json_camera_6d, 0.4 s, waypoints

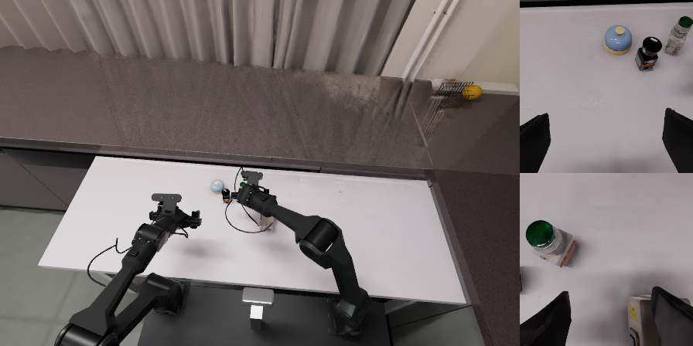R -16 88 1050, 8 8 99, 99 7 -9, 59. L -250 129 917, 12 -14 98, 99 13 -10, 86. Camera 1015, 2 -57 -82
{"right": {"position": [-0.016, 0.088, 1.050], "rotation": [0.077, -0.994, 0.076, 0.994, 0.071, -0.086], "gripper": 0.059}, "left": {"position": [-0.250, 0.129, 0.917], "rotation": [0.115, -0.982, -0.149, 0.986, 0.131, -0.102], "gripper": 0.086}}

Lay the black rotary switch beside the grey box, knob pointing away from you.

{"right": {"position": [-0.124, 0.106, 1.067], "rotation": [-0.050, -0.955, -0.291, 0.997, -0.066, 0.046], "gripper": 0.048}, "left": {"position": [-0.270, 0.137, 0.917], "rotation": [0.080, -0.987, -0.138, 0.995, 0.087, -0.042], "gripper": 0.086}}
